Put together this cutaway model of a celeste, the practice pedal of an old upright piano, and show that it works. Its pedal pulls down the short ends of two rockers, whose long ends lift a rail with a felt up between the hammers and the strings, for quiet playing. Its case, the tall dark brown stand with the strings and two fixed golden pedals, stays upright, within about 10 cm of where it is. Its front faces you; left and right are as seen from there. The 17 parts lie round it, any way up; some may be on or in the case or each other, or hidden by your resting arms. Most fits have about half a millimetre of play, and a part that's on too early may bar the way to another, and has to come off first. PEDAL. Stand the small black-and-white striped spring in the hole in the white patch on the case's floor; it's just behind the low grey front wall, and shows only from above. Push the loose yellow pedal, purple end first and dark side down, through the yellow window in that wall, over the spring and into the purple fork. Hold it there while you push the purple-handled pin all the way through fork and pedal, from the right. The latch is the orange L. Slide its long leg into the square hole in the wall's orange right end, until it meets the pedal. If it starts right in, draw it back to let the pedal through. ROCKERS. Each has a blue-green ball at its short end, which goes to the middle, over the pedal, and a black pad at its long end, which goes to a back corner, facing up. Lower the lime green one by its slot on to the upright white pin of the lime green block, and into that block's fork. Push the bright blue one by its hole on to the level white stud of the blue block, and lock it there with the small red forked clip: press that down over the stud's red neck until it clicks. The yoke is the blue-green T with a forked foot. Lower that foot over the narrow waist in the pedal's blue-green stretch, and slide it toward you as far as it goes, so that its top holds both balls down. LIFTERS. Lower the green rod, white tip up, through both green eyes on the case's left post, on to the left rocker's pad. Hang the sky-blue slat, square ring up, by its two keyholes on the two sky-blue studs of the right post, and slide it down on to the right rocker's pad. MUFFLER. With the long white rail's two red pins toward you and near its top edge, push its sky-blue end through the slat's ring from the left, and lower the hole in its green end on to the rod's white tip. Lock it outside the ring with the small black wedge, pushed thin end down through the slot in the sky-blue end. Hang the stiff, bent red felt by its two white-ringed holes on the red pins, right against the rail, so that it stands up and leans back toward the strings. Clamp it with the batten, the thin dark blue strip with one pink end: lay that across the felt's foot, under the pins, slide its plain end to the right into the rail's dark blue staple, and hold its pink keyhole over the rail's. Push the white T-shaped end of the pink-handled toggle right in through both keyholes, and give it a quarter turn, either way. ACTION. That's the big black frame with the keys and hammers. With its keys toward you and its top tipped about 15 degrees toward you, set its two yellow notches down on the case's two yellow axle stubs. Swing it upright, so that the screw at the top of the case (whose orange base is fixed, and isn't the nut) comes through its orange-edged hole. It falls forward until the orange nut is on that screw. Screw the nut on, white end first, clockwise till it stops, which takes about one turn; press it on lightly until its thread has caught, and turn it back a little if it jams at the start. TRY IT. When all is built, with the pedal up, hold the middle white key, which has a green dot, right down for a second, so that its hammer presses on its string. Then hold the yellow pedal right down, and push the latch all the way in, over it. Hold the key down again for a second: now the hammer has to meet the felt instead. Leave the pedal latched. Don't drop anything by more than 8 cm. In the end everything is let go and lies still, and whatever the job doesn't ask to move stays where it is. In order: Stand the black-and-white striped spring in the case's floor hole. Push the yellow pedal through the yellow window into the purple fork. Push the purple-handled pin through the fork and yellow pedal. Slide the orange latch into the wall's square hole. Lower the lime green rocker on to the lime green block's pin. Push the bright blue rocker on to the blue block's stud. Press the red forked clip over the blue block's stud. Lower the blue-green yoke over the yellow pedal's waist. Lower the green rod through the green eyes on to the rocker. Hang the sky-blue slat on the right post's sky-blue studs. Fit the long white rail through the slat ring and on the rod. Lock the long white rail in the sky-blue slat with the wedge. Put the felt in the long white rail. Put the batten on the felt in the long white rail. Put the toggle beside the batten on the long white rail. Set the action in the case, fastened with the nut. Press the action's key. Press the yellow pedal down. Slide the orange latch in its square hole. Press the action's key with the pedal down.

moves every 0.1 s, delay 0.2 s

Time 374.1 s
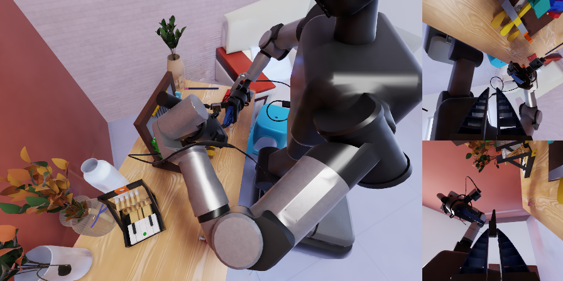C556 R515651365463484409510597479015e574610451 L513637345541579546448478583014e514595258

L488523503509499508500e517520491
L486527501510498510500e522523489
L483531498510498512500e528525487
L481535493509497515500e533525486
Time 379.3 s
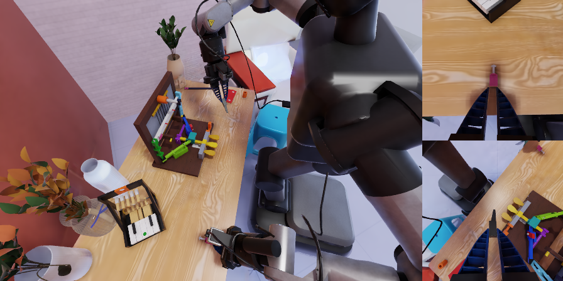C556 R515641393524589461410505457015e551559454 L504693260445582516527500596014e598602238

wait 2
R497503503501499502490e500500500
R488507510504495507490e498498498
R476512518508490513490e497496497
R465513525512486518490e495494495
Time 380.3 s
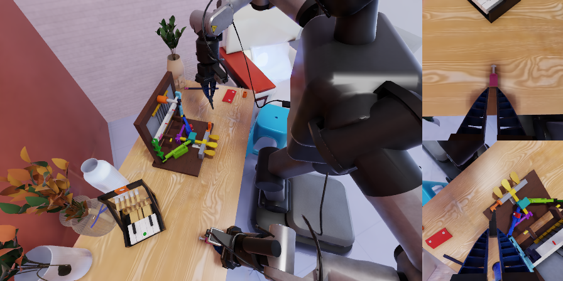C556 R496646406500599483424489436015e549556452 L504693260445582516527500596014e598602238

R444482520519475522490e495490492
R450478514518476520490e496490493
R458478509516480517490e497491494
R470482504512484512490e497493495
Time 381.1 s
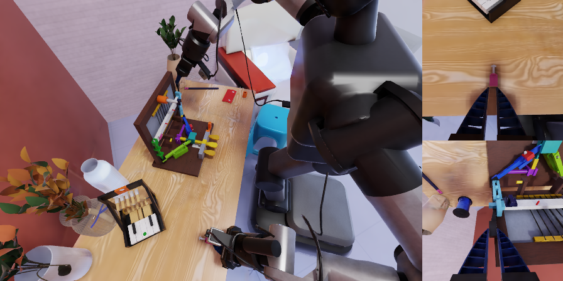C556 R461634418452587510476499403015e546550447 L504693260445582516527500596014e598602238

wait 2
R500502500500500499490
R500504500500500498490
R501505500500500497490
R501506501
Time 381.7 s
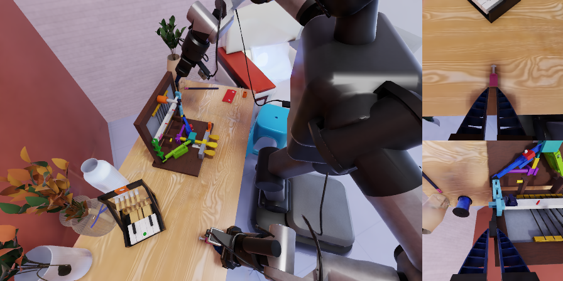C556 R460634418453587511476499403015e546550447 L504693260445582516527500596014e598602238

R501506501500500498490
R501505501
R501502500
R501502500
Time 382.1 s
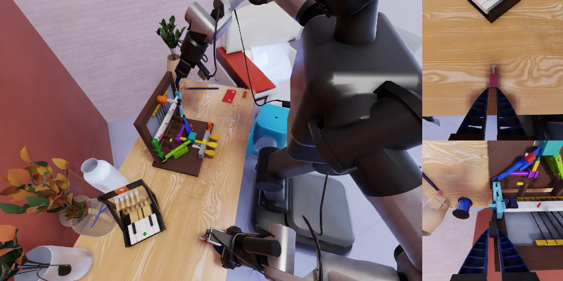C556 R460636418455588511477500403015e545551446 L504693260445582516527500596014e598602238

R501502500
R501502500
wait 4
R501501500
R501502500
R500503500
R500502500
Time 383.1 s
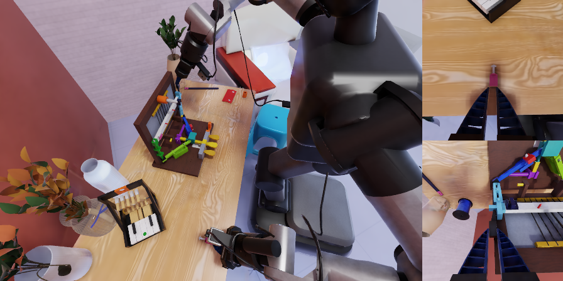C556 R461637418455589511476500403015e545551446 L504693260445582516527500596014e598602238

R500502500
hold
R499502500
R499502500
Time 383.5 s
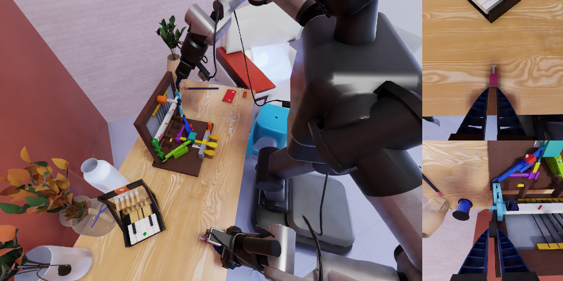C556 R461637418455589511476500403015e545551446 L504693260445582516527500596014e598602238

R500502500
R501503500500500501490
R501503500
R501502500500500501490
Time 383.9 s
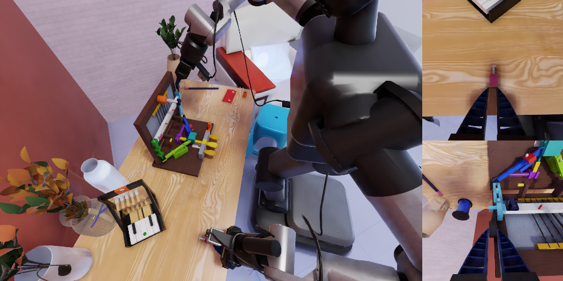C556 R460638418455589511476500403015e544551446 L504693260445582516527500596014e598602238

hold
hold
hold
hold
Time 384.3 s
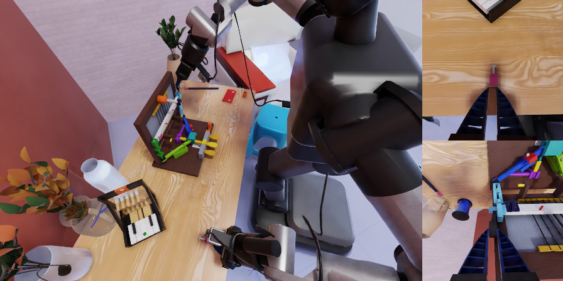C556 R461638418454588511476500403015e545552446 L504693260445582516527500596014e598602238

R500502499
R500504499501500501490
R500504499
R501504498500500501490
R501504498
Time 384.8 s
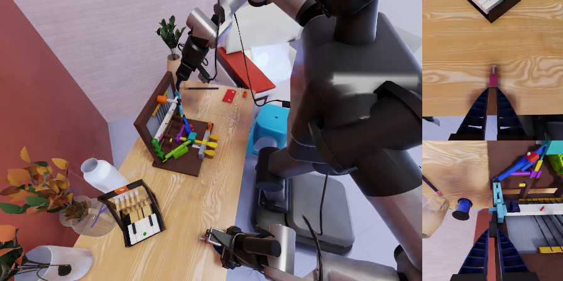C556 R461639418453588512476500403015e544552446 L504693260445582516527500596014e598602238

R501504498
R501503499500500501490
R501504498
R501504499501500501490
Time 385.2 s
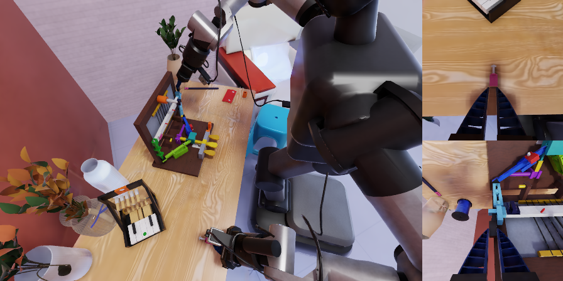C556 R461641418452587512476500403015e544553447 L504693260445582516527500596014e598602238

R501504499
R501504499
R501504499
R501504499
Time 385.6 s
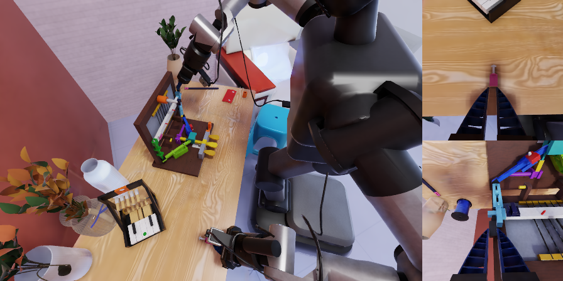C556 R461642417451586512475500403015e544554446 L504693260445582516527500596014e598602238

R500504499
R500505499
R501505499
R501504500
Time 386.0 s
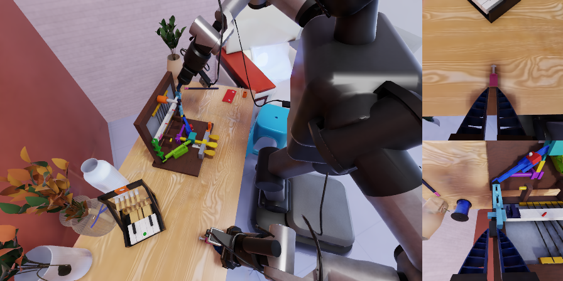C556 R461643417451586512476500403015e544554446 L504693260445582516527500596014e598602238

R501503500
R501502500
hold
hold
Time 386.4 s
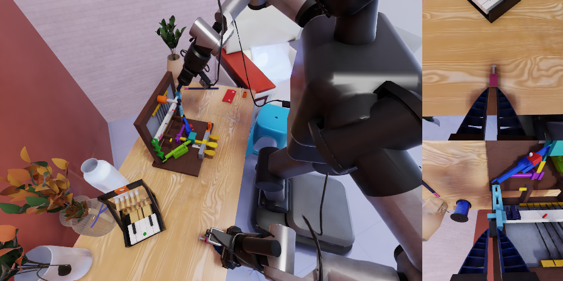C556 R461644417451586512476500403015e544555446 L504693260445582516527500596014e598602238

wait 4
R500501500500500500514
R500501500500500500508
R500501500500500500505
R498497499
R498497499
R498498499
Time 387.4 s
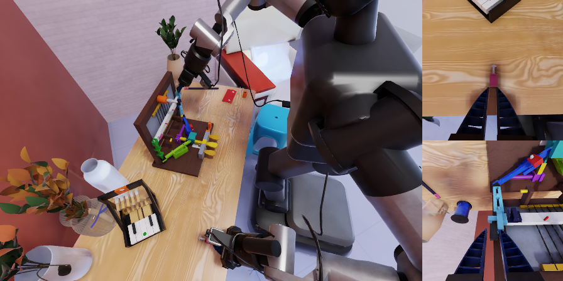C556 R461645417451587513475500403023e543555446 L504693260445582516527500596014e598602238

R499498499
R499498499
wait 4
R505489499e505494504
R515471497e514483509
R518466495e516480509
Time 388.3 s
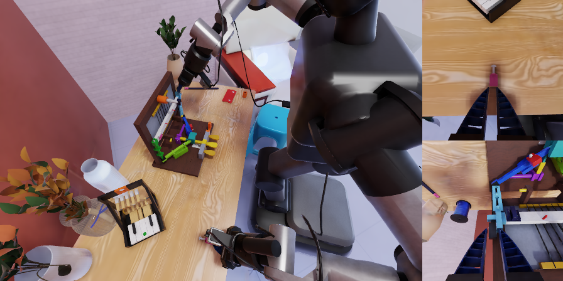C556 R462644417451586513475500403023e544554447 L504693260445582516527500596014e598602238

R509480496e510489505
R503495499
hold
hold
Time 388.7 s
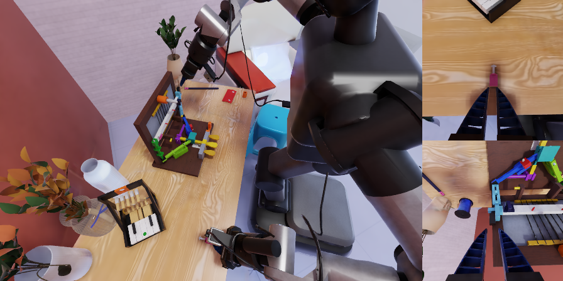C556 R466635416451586512476500403023e548550449 L504693260445582516527500596014e598602238

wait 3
R503505503498501499500e502503503
R509517511495506495500e504508506
R518533522490514490500e506516510
R527546532486522487500e509523514
R536555540483528484500e514528517
